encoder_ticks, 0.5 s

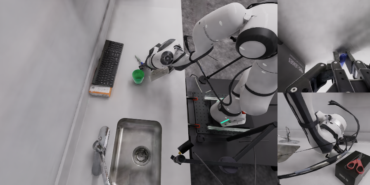R joints -18 15 -13 -132 -83 168 106, 529 -278 172, 32 -47 -82, 83 56 0, 14. Camera 529 369 1030, 3 -45 -89, -100 -7 0
1849,2217,1905,549,1109,3964,3258,14

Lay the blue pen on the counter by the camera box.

1848,2230,1903,567,1081,3967,3274,0
